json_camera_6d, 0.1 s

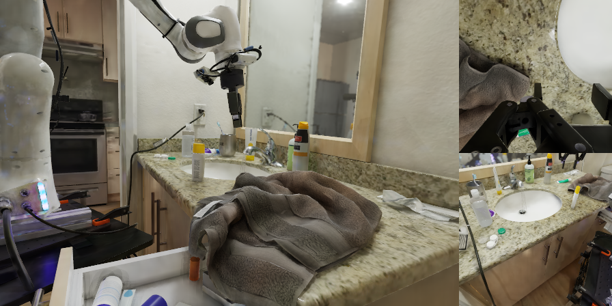R 26 -88 825, 12 99 10, 13 -12 98, 57. Camera 205, 4 -99 -14
{"arm": {"position": [0.026, -0.088, 0.825], "rotation": [-0.983, 0.108, 0.146, 0.133, -0.115, 0.984], "gripper": 0.057}}

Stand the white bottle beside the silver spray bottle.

{"arm": {"position": [-0.018, -0.084, 0.815], "rotation": [-0.973, 0.108, 0.206, 0.192, -0.129, 0.973], "gripper": 0.057}}
